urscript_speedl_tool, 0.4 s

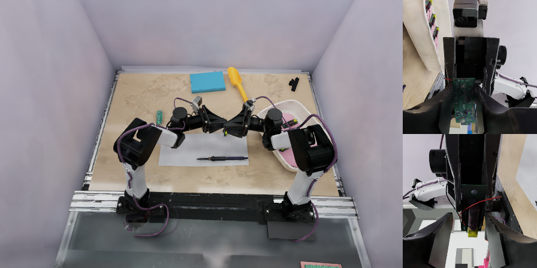R 89 795 463, -98 1 21, 1 100 -1, 45. L 76 802 489, 95 3 30, 2 -100 5, 28. Camera 977, -2 88 48, 100 2 0

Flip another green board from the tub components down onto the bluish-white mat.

speedl(in_tool([0.002, 0.004, -0.012, -0.02, -0.02, 0.01]), a=5) # right
rq_move(117) # right
speedl(in_tool([-0.005, -0.005, -0.002, 0.02, 0.01, 0.03]), a=5) # left
rq_move(226) # left
